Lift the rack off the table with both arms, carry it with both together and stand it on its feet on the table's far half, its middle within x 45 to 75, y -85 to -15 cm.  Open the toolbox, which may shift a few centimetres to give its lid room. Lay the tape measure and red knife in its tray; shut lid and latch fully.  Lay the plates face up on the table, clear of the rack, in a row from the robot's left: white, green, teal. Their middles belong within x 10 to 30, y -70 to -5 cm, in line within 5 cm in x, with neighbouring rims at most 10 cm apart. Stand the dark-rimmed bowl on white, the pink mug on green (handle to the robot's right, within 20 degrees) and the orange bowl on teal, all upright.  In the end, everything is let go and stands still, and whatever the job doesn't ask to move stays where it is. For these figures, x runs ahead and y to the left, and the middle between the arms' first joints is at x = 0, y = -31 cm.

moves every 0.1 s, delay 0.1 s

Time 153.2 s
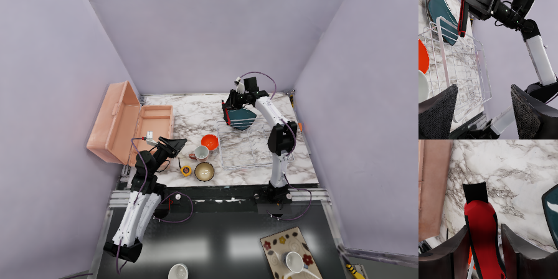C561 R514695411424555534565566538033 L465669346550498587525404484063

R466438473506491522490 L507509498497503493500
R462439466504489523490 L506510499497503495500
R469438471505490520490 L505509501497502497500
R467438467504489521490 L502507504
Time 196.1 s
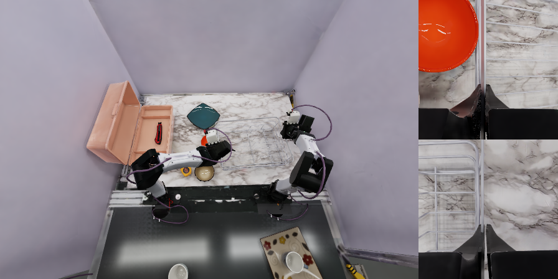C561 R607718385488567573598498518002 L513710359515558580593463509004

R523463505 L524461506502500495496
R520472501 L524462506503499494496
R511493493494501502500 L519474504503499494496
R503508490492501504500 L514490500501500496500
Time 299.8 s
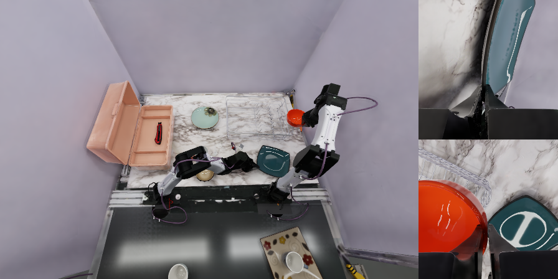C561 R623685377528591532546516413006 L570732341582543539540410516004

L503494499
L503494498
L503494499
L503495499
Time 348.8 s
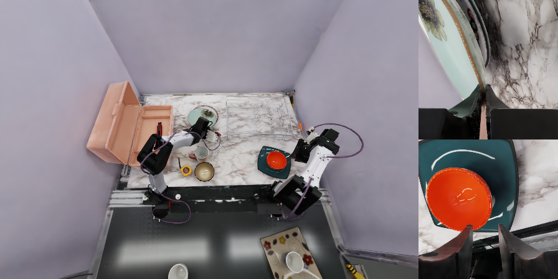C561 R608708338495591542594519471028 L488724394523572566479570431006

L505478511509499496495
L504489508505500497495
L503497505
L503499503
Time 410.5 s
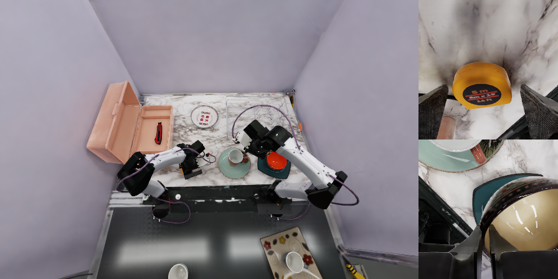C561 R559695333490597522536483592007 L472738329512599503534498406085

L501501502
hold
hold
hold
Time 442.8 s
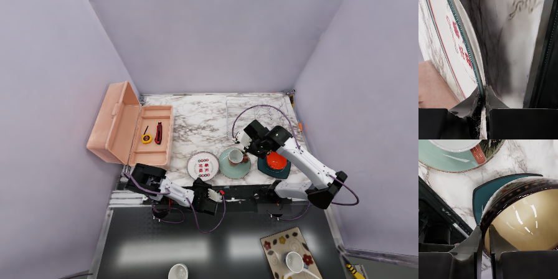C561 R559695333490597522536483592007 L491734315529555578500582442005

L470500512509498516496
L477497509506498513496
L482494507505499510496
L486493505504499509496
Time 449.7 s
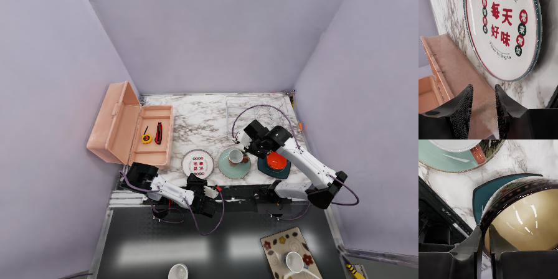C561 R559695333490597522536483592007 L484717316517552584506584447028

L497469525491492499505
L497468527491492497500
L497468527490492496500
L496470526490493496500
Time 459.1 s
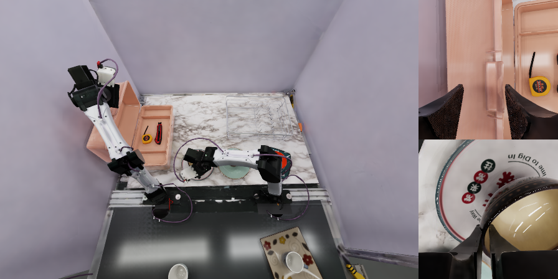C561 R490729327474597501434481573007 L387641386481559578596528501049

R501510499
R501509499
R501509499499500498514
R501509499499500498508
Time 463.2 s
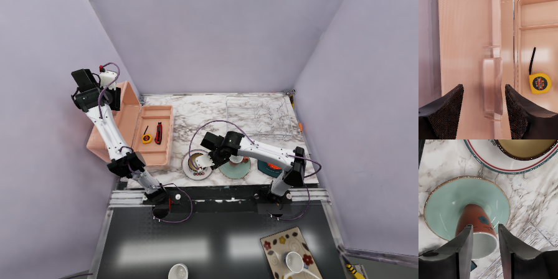C561 R515701330477597503445484582027 L386646385481562576596528502049

R546482513501512501500 L502503505503500505500
R546484512501511500500 L503505506503500504500
R547485511501511500500 L503505506503501504500
R548485510501510500500 L502507505503501504500
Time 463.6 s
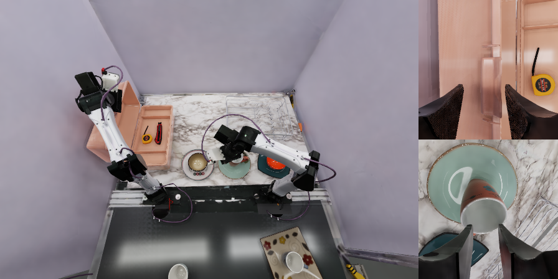C561 R528697333477597506455484588027 L386649385478561576595530503049

R546485510501509500500 L502506504502500504500
R545485509500508500500 L503505505503500504495
R541487508500507500500 L503504505503501504495
R537489506499505500500 L503505504502501504500
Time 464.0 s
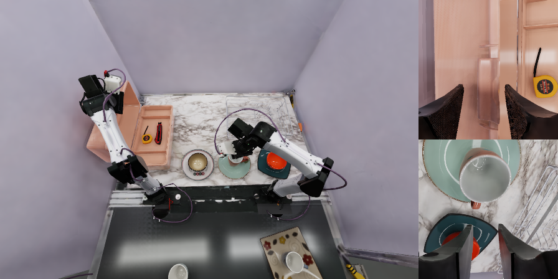C561 R543692337479597510467483593027 L386652385477560576595532503045

R530491504499504500500 L503503504502501504500
R520494501 L503501504502501504500
R516494501500501501500 L504502504502501503500
R513494501 L503502503502501503500
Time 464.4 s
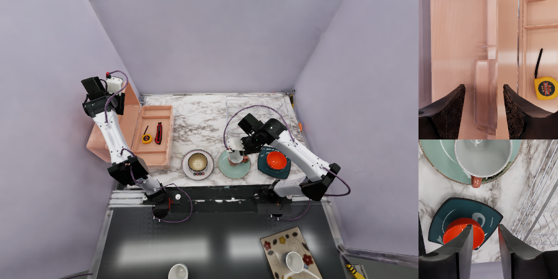C561 R550691338480598511471484594027 L386654386476560577594533504045

R514493502500501502500 L503502502502501503500
R513493502 L504502502502501503500
R511494501500501502500 L504502502501501503500
R510493501 L504501503501501503500
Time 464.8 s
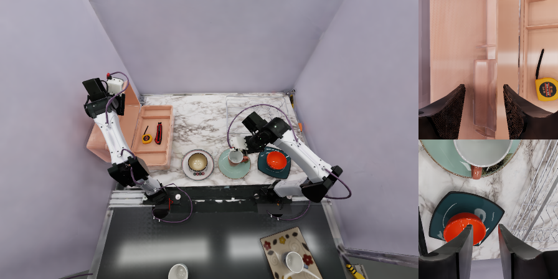C561 R554690339481598510473485595027 L386655386475559577594534504045

R509492501501501503500 L504502503
R509492501 L504503503
R506493501 L504503502
R503494501 L504501502
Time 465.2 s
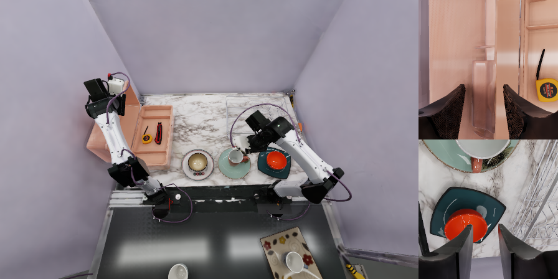C561 R557689339481598511475485595027 L386655386475559577594535504045

R501495501 L504499502
R500495501 L504500501
R500495501 L504500501
R500495501 L504500501
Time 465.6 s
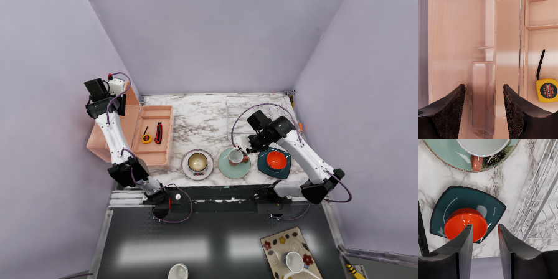C561 R557689339480597510474484595027 L387656386475559577594535504045

R499496501 L502499501
R499497501
R499497501
R499498501
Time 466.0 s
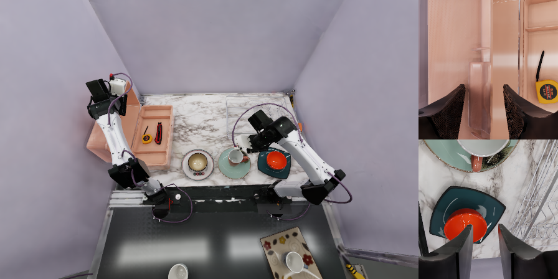C561 R557689339479597511474484595027 L388655386474558578593536504045

R499498501
hold
hold
hold
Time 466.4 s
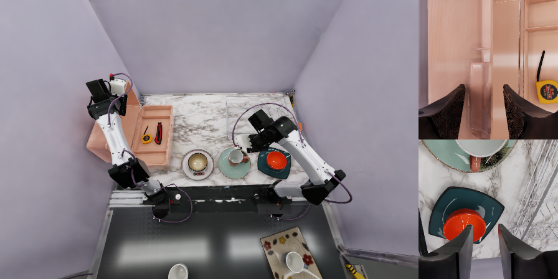C561 R557688339478597511474483595027 L387655386474558578593537503045

hold
L505501500500500502500
L510501499500500504500
L516501499500500507500
L518498498501500510500
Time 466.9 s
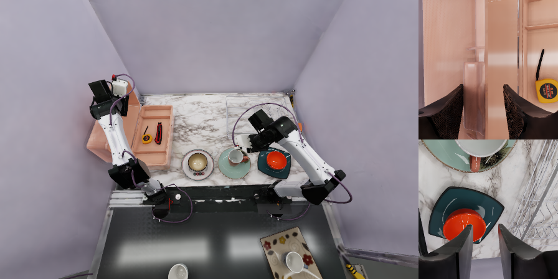C561 R557688340478597511474483595027 L389657386472557577592540503045

L521498498501500510500
L522499498500500510500
L519500498500499510500
L518501499500498510500
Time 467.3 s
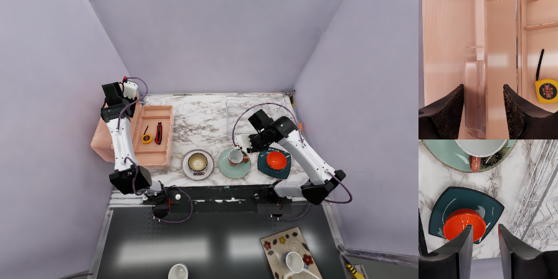C561 R557688340478597511474483595027 L396657386469555578587548501045

L518503499500498511500
L519504499500498512500
L522506500500498514500
L524508500500498516500
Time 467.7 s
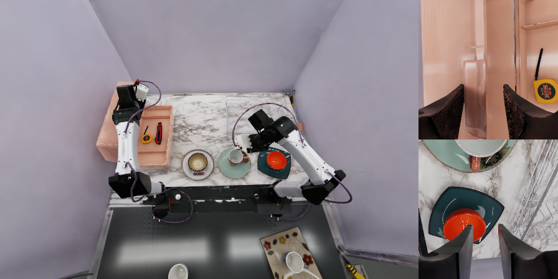C561 R557688340478597511474483595027 L404659386463551578581558500045

L525510500500497517500
L524511500501496518500
L522512501501496517500
L520512501501495517500
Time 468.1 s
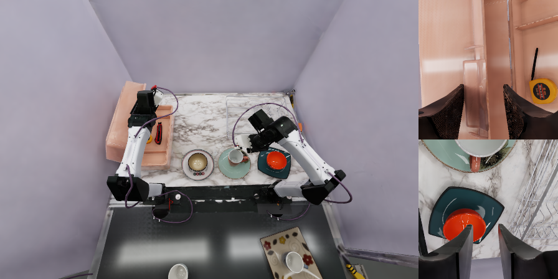C561 R557688340478597511474483595027 L416664387457544578569572497045

L519512501501495516500
L518512500502494516500
L518514501502494516500
L517516502502494516500
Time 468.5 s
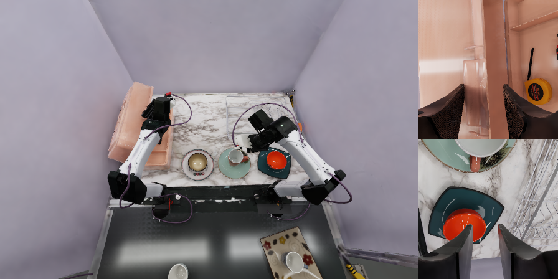C561 R557688340478597511474483595027 L424669387452539579559581496045

L517519503502494517500
L517522503501495517500
L516523503501495517500
L515521502502495517500
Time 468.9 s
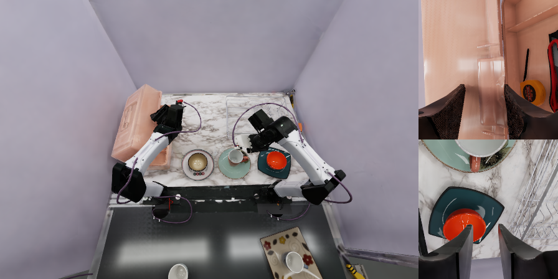C561 R557688340478597511474483595027 L433678387447531579545589495045

L513520502504495515500
L512519502504496513500
L507512502504496510500
L505509502504496508500
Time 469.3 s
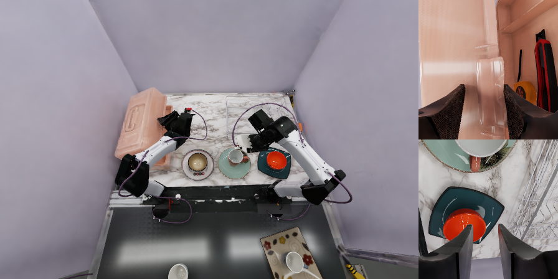C561 R557688339478597511474483595027 L438686387445524580534594495045

L504507501505497507500
L505509501504497506500
L505510501503498505500
L504507501502497505500
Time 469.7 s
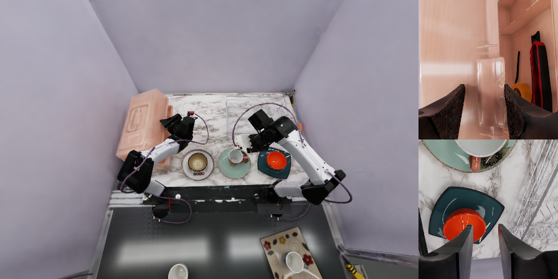C561 R557688339478597511474483595027 L440690387444519581528596497045

L504505501502498504500
L504506501502498503500
L505507501502498503500
L505508501502499503500
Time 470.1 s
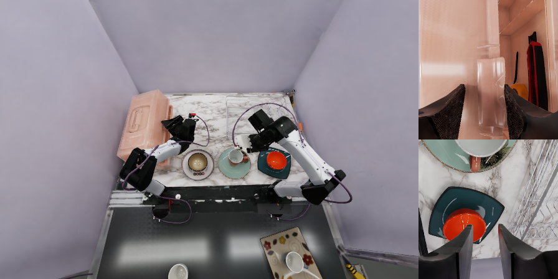C561 R557688339478597511474483595027 L441693387444517581525597497045

L504507501502499503500
L503504501
L502501501
L501499501501497501500
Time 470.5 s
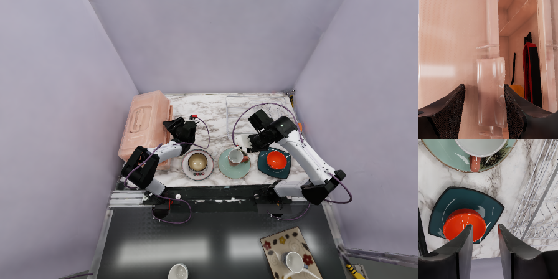C561 R557688340478597511474483595027 L442694387444515582523597498045

hold
hold
L501499501
L501497501
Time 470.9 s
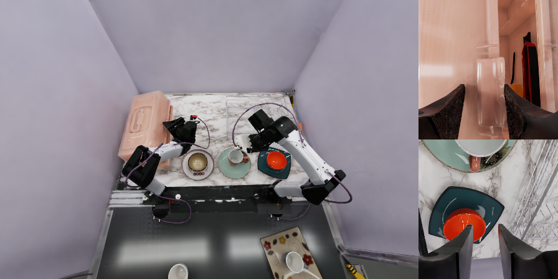C561 R557688340478597511474483595027 L442696387444515581522597497045

L500495501
L500495501
L500495502
L501497502
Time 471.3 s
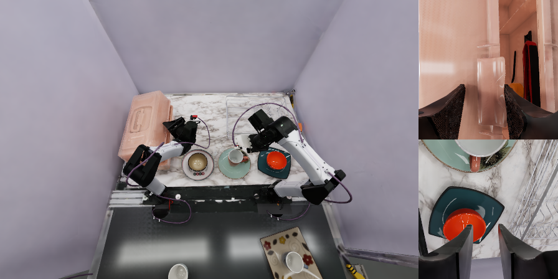C561 R557688340478597511474483595027 L442695387442514580522598498045

L501499502
L501501502
L501502502
L502502502
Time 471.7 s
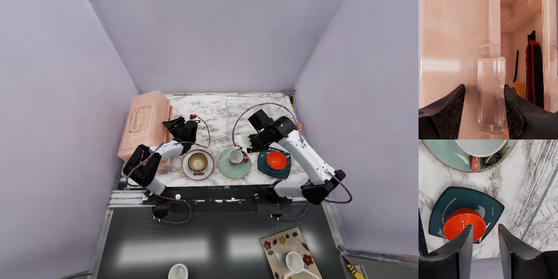C561 R557688340478597511474483595027 L441694387441513580522598500045

L503507502
L505513502500502500500
L506519501
L507522500500502501500
L506522498
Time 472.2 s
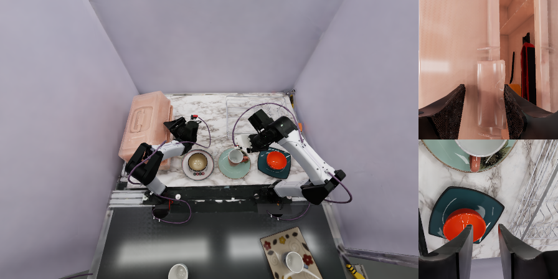C561 R557688340478597511474483595027 L443697388442514580522598499045

L504523496500502501500
L502521495
L501518494
L500516494500502502500
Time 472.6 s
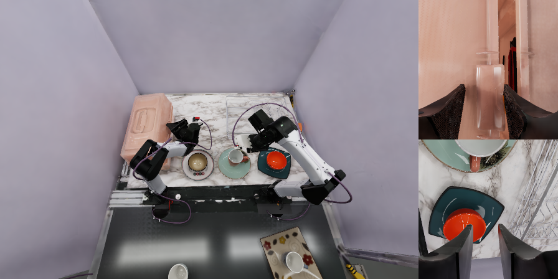C561 R557688340478597511474483595027 L445701389443513581522598499045

L500516493
L499517493
L499517493
L499516493
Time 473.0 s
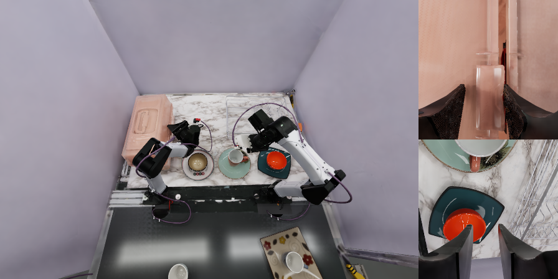C561 R557688340478597511474483595027 L446705389444512582523597501045

L499515493
L498512493
L497510492
L496507492
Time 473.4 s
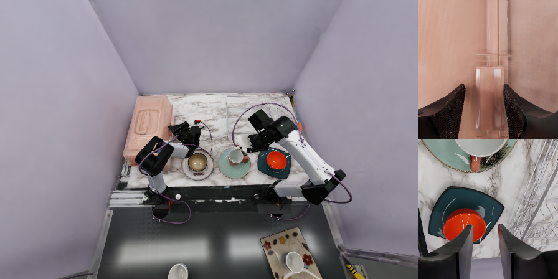C561 R557688340478597511474483595027 L446707389444512582523597501045

L496506492
L502504492
L509502493
L513500494
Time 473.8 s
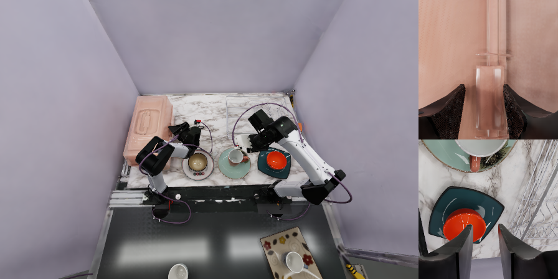C561 R557688340478597511474483595027 L447707389445512582523597501045

L513500495498500502500
L510500497498499502500
L505503497497498502500
L503504497496498503500
